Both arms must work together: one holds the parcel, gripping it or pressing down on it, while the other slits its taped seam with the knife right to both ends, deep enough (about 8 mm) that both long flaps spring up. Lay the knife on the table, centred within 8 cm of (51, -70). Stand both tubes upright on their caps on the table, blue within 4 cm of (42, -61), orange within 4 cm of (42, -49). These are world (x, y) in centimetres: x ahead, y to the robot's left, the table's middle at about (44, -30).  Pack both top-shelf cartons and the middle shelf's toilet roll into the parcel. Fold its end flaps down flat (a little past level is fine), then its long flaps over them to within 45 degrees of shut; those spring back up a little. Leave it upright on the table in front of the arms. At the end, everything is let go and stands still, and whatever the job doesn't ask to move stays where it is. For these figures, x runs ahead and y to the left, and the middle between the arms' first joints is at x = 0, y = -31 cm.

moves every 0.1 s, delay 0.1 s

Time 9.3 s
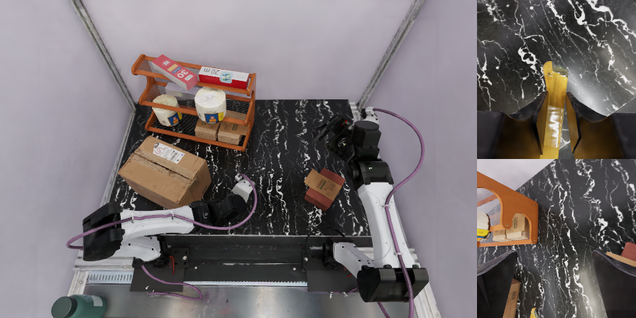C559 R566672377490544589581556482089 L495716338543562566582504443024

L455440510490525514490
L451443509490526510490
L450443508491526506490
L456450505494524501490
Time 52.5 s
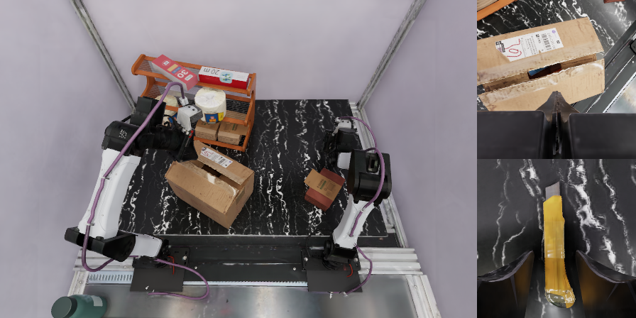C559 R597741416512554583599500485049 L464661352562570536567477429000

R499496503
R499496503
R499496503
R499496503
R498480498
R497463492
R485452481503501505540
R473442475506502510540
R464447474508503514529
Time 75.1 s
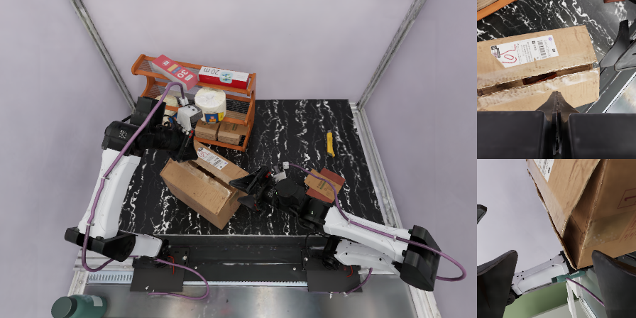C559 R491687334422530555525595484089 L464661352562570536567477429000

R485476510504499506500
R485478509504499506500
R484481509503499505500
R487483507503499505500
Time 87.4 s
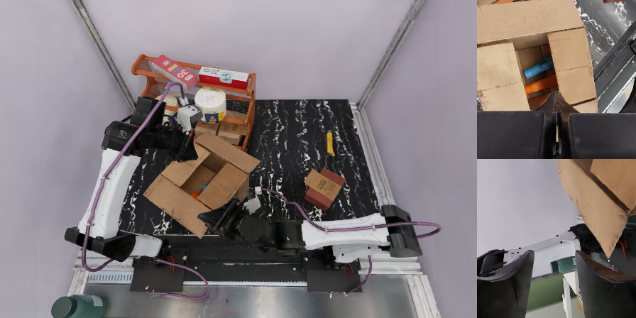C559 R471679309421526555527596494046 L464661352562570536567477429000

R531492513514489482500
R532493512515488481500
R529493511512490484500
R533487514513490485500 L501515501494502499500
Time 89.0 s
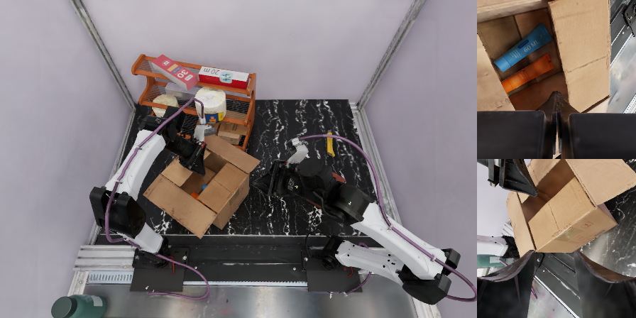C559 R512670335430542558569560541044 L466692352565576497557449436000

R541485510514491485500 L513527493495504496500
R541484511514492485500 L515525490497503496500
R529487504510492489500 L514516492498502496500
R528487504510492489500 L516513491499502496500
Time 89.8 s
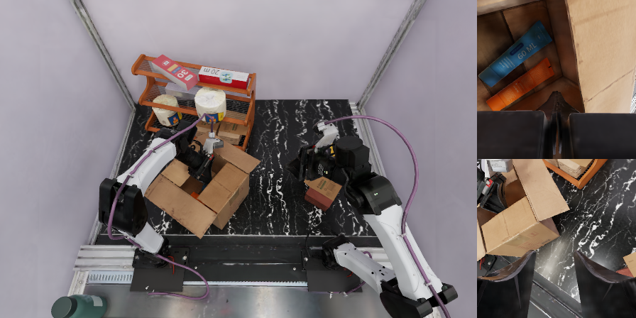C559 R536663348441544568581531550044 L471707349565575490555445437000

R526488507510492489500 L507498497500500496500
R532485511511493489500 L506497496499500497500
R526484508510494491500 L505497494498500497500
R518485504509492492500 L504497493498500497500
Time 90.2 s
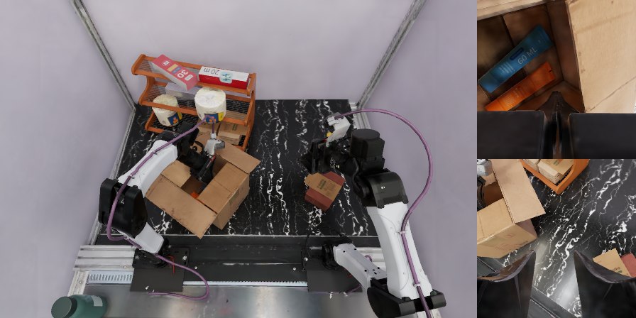C559 R548661354447544572584517551044 L472708350566575492555445437000

R513487501508491493500 L504498493498501498500
R514487502508492494500 L503498494
R514487502508494495500 L502499497
R509488500507494496500
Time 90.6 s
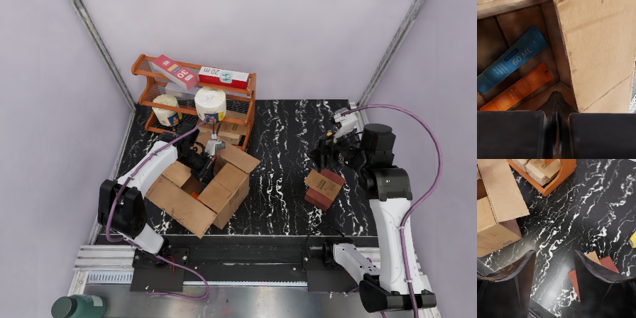C559 R553660357448544573584509554044 L473707348567573491553443437000

R505487498506493497500
R504487498505494497500
R505487498505495498500
R505488498505495498500
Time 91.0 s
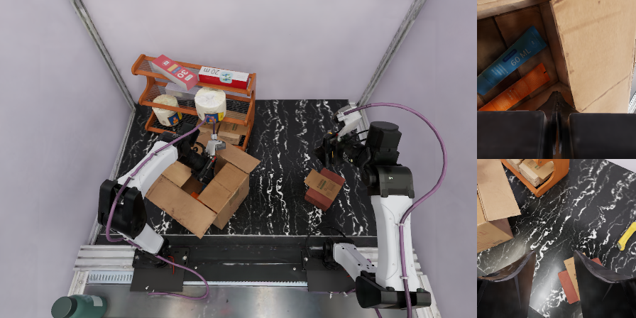C559 R556659359448544574583503556044 L474707348568573490553443437000

R505489498504496498500
R503489497504496499500
R499489495503495500500
R498491494502496500500
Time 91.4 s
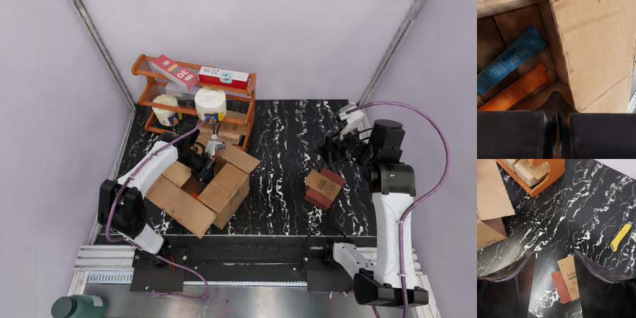C559 R558659360449543574583500556044 L473707348567573490553443437000

R497491494502496501500
R497490493502496501500
R498490493502497501500
R498491494502497501500
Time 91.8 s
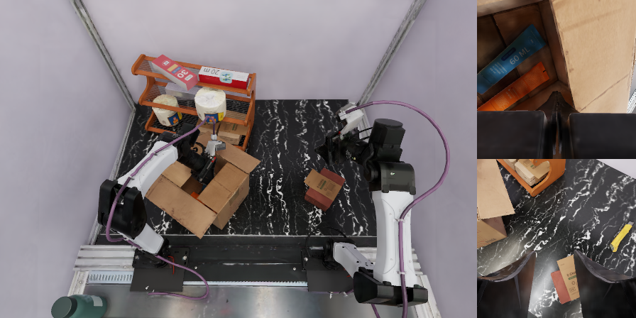C559 R558659360448544574582500557044 L473707348567573490553443438000

R498495496
R498499497
R499499498
hold
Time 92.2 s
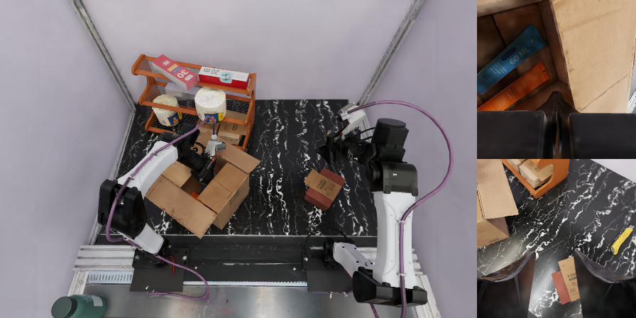C559 R557657359446542573580500559044 L473707348567573490553442438000

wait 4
L500493501
L500486501
L501476501
L502468501
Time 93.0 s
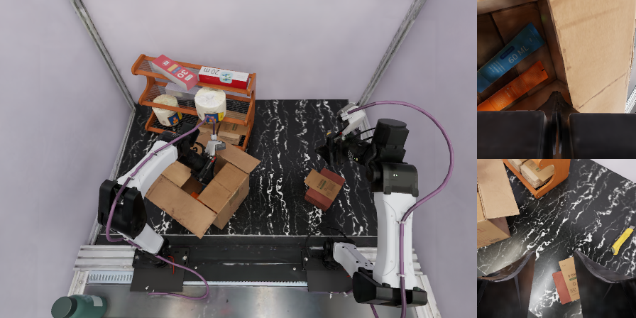C559 R557657359446542573580500560044 L473706348567573489553442438000

L504462498502499501500
L506459494502498503500
L512457488505495509500
L517454483508493514500
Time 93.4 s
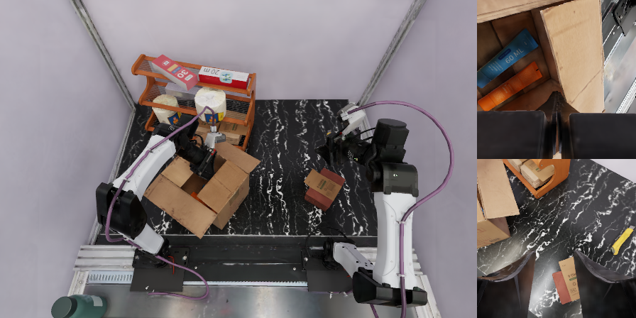C559 R557657359446542573580500560044 L475695349567574492554444437000

L522457478511490518500
L524460477513488519500
L524471478513485520500
L524479481513482521500
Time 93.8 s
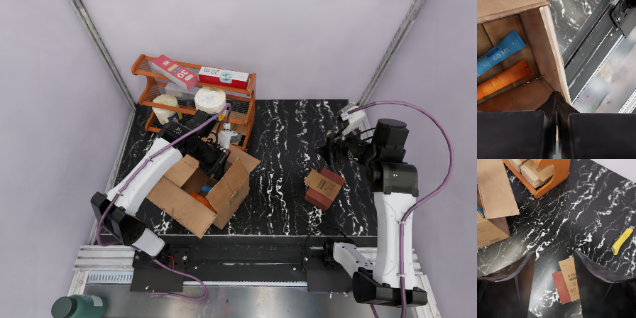C559 R557657359446542573580500560044 L485683341557582500561458432000

L515487491511483517500
L517497494512482518500
L520505494513481519500
L516505497512484516500
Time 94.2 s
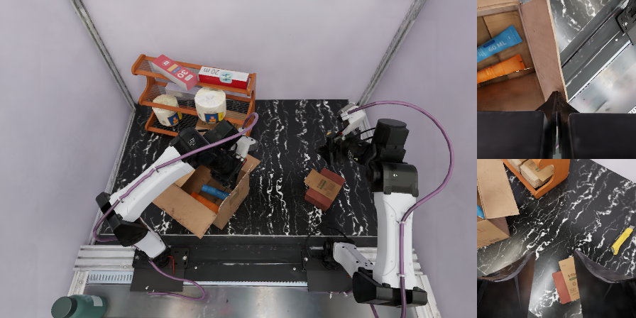C559 R557657359446542573580500559044 L493678333542590513571476434000

L520509494514485514500
L518512497516483513500
L518516499519483513500
L520520497519485512500
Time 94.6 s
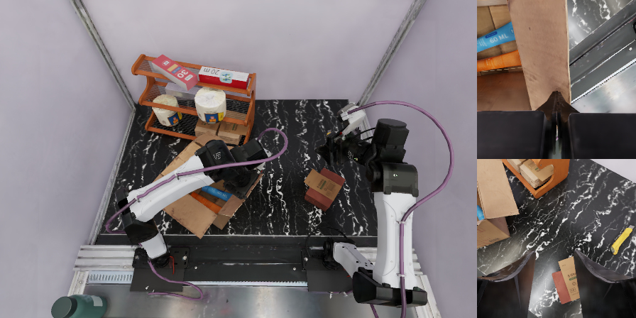C559 R557657359446542573581500559044 L500682327526594523579493439000

L513523502518485511500
L508523507518484510500
L504520510516486508500
L501517510514489507500
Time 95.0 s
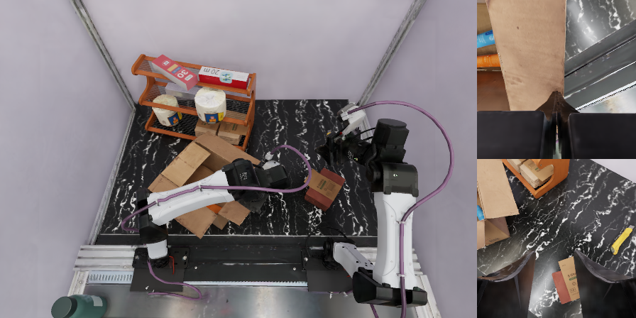C559 R557657359446542573581500559044 L506689324514592536584508446000

L490499515513491500500
L482481521514493494500
L472462527516493487500
L465444532519493481500
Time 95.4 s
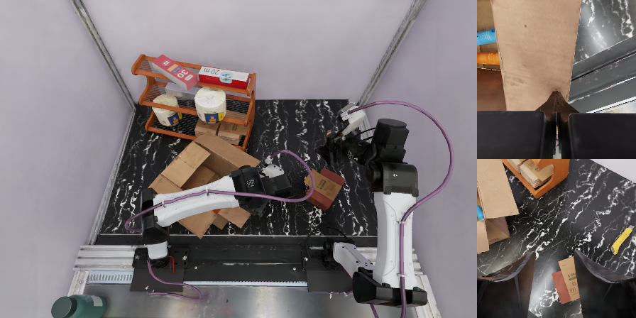C559 R557657359446542573581500559044 L504692324509590542586514451000

L460454539518492488500
L458475542517492500500
L471496534513494507500
L472515533510495516500
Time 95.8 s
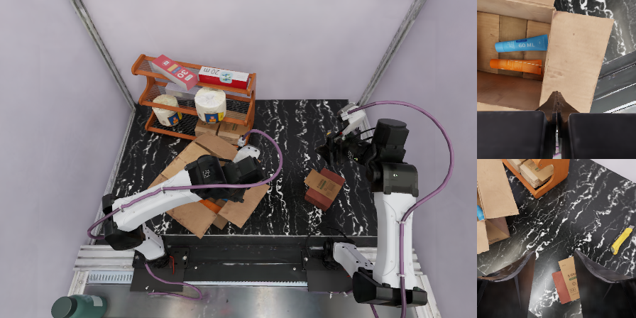C559 R557657359446542573581500559044 L493678332519583552591505459000

L470519532509495519500
L470518532509494519500
L466520534509493521500
L463520534509493523500
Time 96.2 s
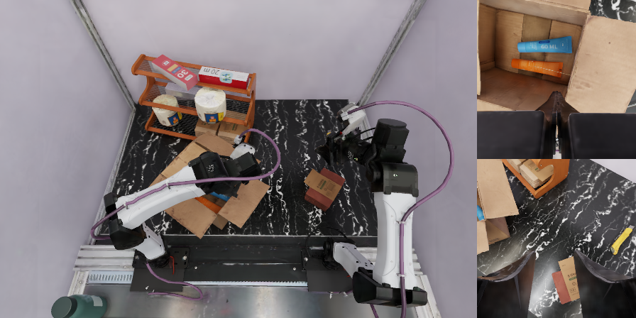C559 R557657359446542573581500559044 L486683338505583555591518463000

L463518531508494522500
L461518532508494523500
L459518532508494525500
L463516530508495523500
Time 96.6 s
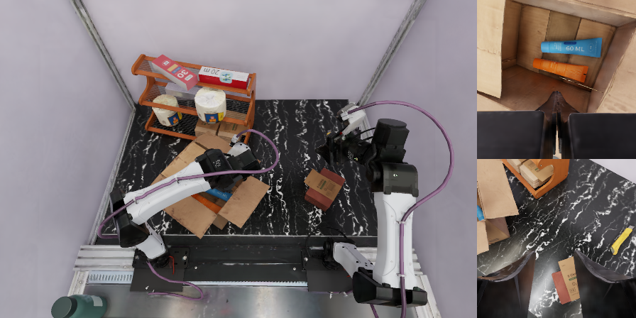C559 R557657359446542573581500559044 L477689344488582556589534469000

L462517532509495523500
L462518532509495522500
L467514529509496519500
L472515527509497515500
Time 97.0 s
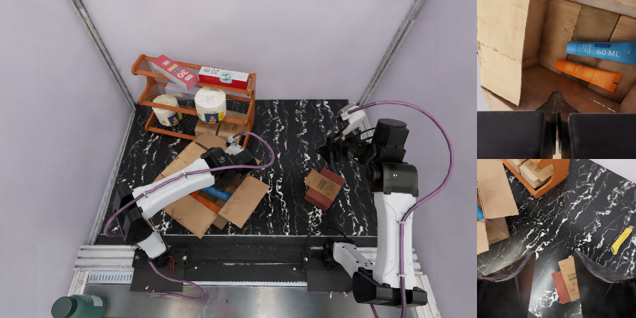C559 R557657359446542573581500559044 L467696350471578556582550474000

L477515524508499511500
L479516522508500508500
L483508519508500506500
L486504518509500504500
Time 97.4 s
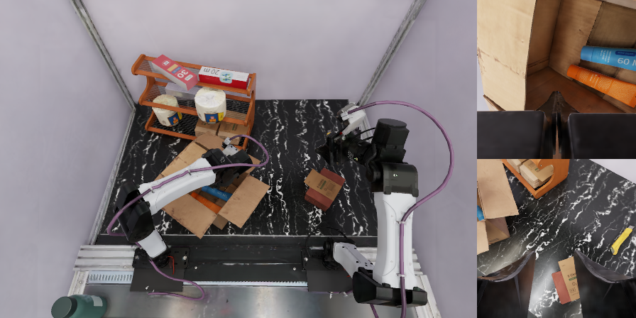C559 R557657359446542573581500559044 L462703354463575555578557475000

L488500516509500503500
L486501515508500504500
L486500514508500504500
L487499513508500504500
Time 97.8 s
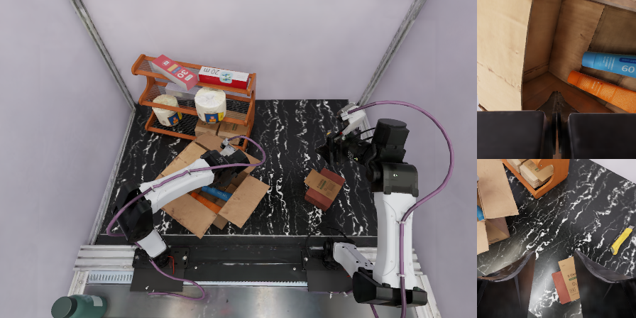C559 R557657359446542573581500559044 L460707356463574556578557475000

L487499512508500503500
L486498512508499503500
L486498511508499503500
L488495510508499504500
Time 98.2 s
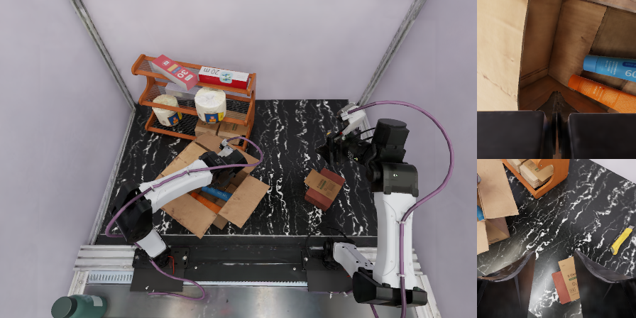C559 R557657359446542573581500559044 L459709358464574556578557474000

L490494509507499504500
L491492508507499504500
L490492508507499504500
L490492508507499504500
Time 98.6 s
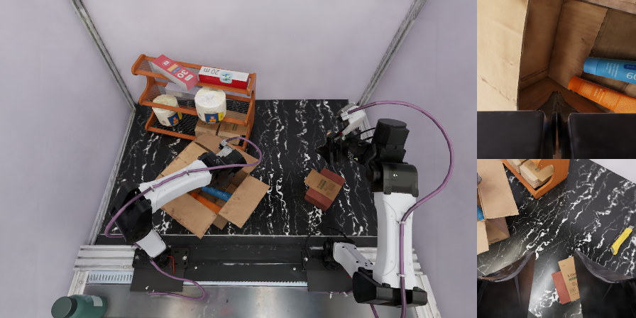C559 R557657359446542573581500559044 L458710358464574557578557475000

L490492507507499504500
L491492506506499504500
L493494505505499503500
L496496503504499502500
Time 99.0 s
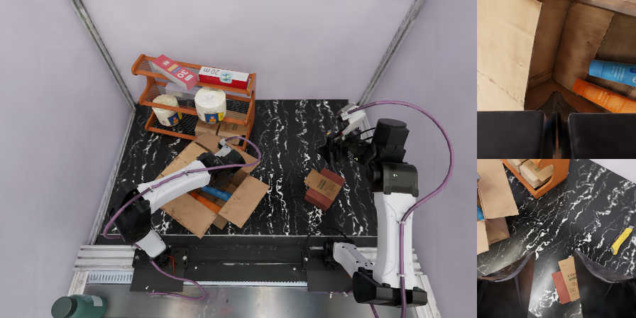C559 R557657359446542573581500559044 L457708359462571559577560477000

L497498502
hold
hold
hold
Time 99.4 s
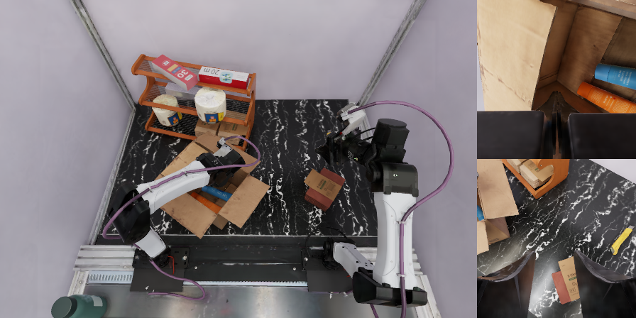C559 R557657359446542573581500559044 L456707360461569561576562479000

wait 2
L501494499499501499500
L501487500
L500477501499502500500
L500468502
L498457504498503497500
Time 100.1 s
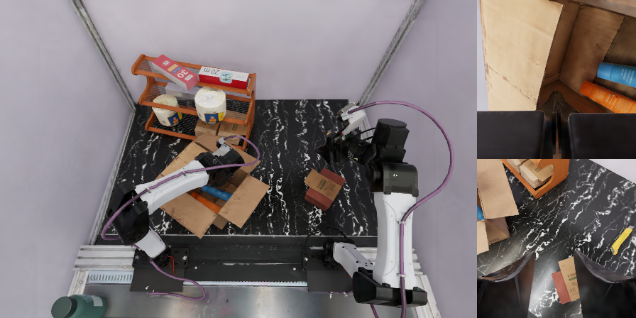C559 R557657359446542573581500559044 L455705360461568561575562479000

L495452505497503495500
L488450507492506490500
L483451509488509486500
L478459512484512483500
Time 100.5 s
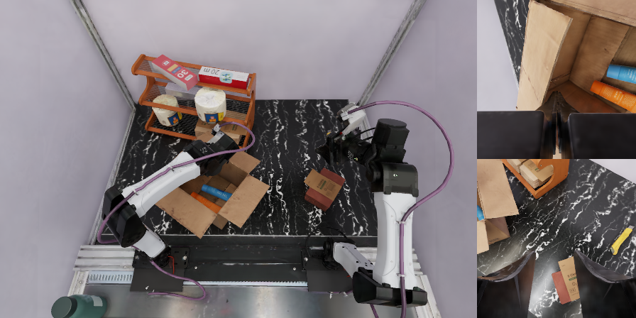C559 R557657359446542573581500559044 L453692364465570562579558479000

L477466514482516481500
L479476515481519480500
L482482517481521479500
L495491511484519483500
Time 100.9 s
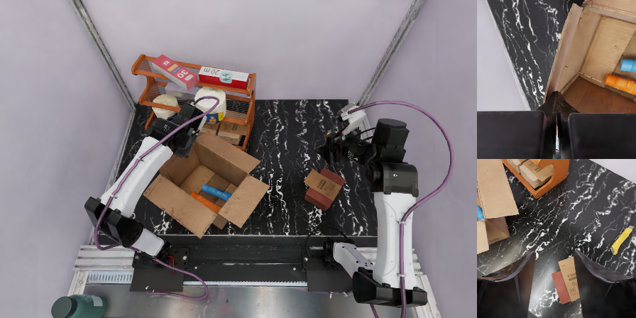C559 R557657359446542573581500559044 L439679370480581554586541471000

L497502514484520482500
L495509515483521480500
L490514520484522476500
L485517523487520474500
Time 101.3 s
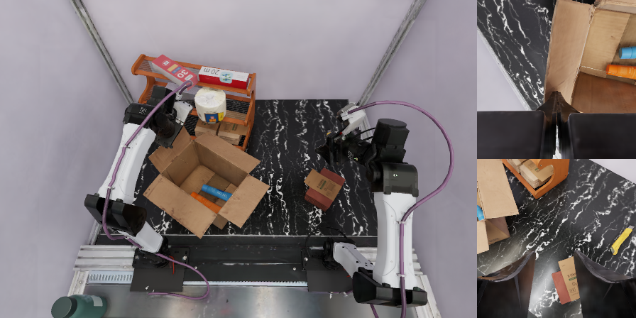C559 R557657359446542573581500559044 L429679376499591542588521457000

L495523518490522475500
L504523515494522475500
L510523513497521476500
L512524512498519477500
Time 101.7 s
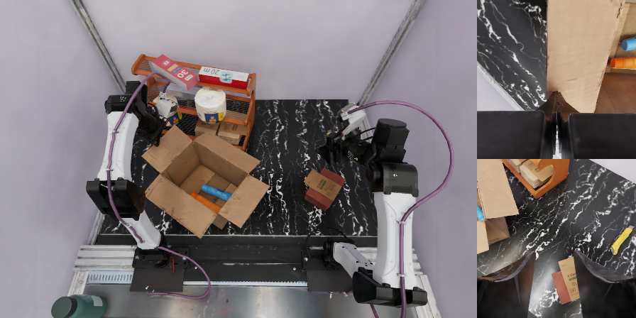C559 R557657359446542573581500559044 L421686380517593532585503447000

L514523510498516480500
L515522509497514483500
L521500505501511486500
L526478501504508489500
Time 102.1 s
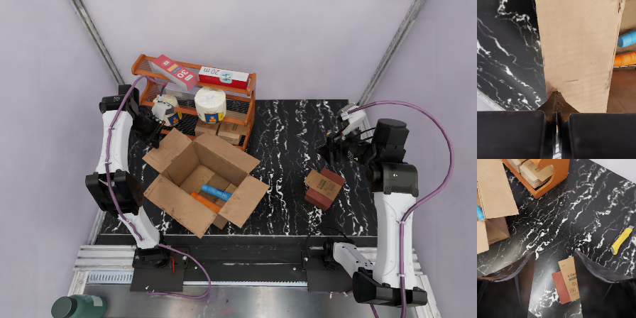C559 R557657359446542573581500559044 L420691381530591527579492439000

L532464495504503490500
L536454491504499491500
L542465487498492490540
L544478483492486489540
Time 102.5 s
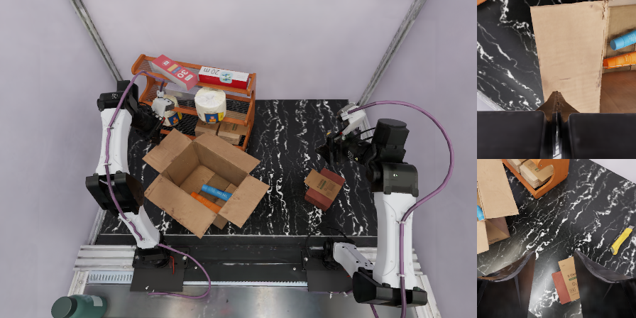C559 R557657359446542573581500559044 L423685381532590530578493438003

L542490481487480489540
L539496483485477490512
L538497483485474491508
L538499483485474492500
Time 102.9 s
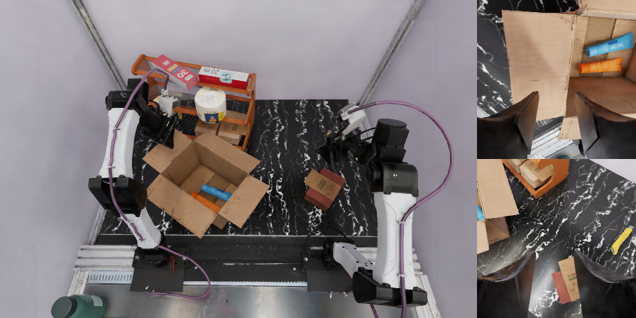C559 R557657359446542573581500559044 L432683378532591527587484453047

L538500481485473493500
L537502480484472493500
L537503480484472494500
L537503480485471495500
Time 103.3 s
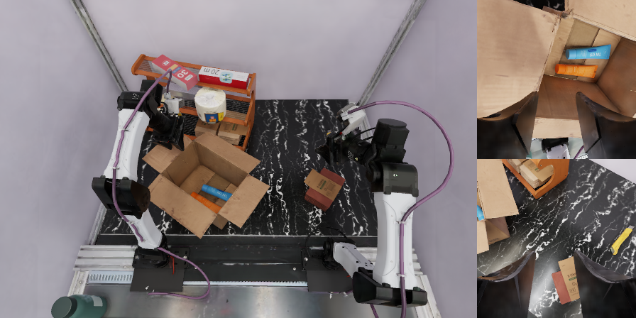C559 R557657359446542573581500559044 L441683374528593524595477478048

L537504480486471496500
L537503480486470496500
L537503481488470496500
L536502482488469497500
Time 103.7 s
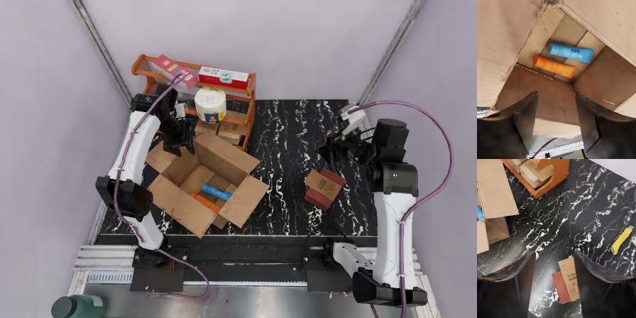C559 R557657359446542573581500559044 L449685370522596519597477506048

L537504481489469497500
L537503482490469498500
L537504480490469499500
L537503482492468499500
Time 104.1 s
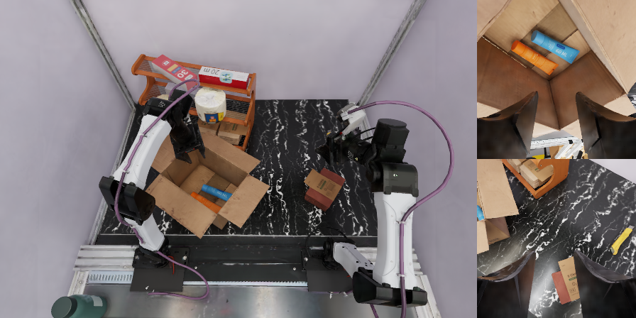C559 R557657359446542573581500559044 L458687365516597516592479533048

L535504482493469499500
L531504482494471499500
L527503485495475499500
L520501490496482499500
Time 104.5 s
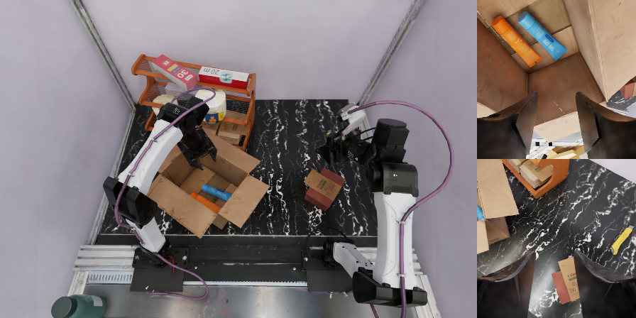C559 R557657359446542573581500559044 L467689360510598515581483557048

L517501492497485499500
L515502492497488499500
L516502490497489499500
L516502489496490499500
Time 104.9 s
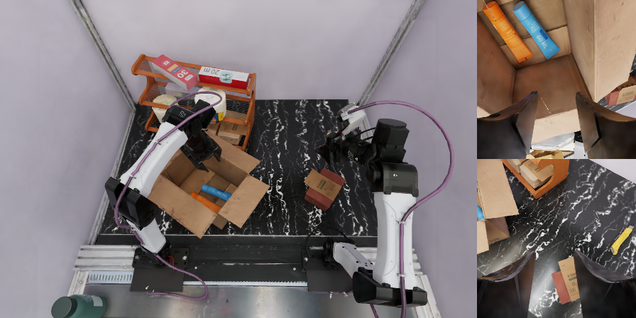C559 R557657359446542573581500559044 L470689359507598516572484568048

L515502489497491499500
L514502490497491499500
L514503489497492499500
L511502490497494499500
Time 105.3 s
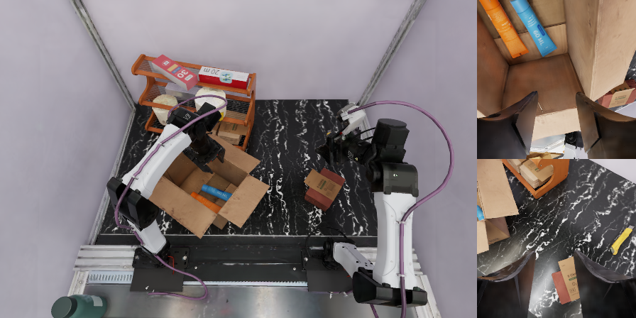C559 R557657359446542573581500559044 L473690358505599516566484574048

L509501491497496499500
L507500493497498499500
L506500493497499499500
L506500493
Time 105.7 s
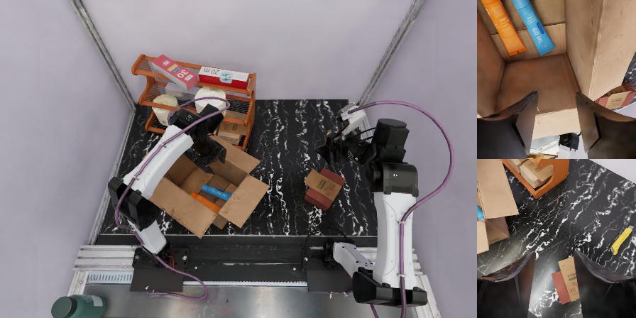C559 R557657359446542573581500559044 L474690358504599516563485576048

L507500493
L506500493
L505500494
L503500496
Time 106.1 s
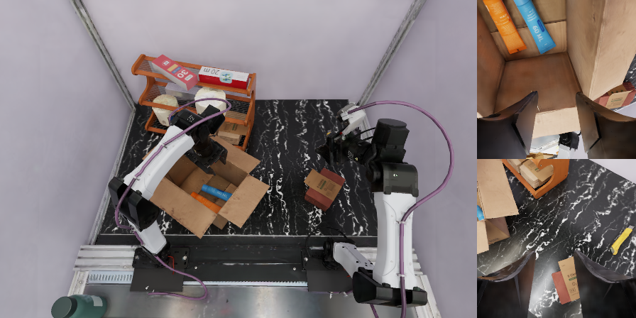C559 R557657359446542573581500559044 L475690357504599515563485577048

L503499498
L503499499
L502499500
L502499501
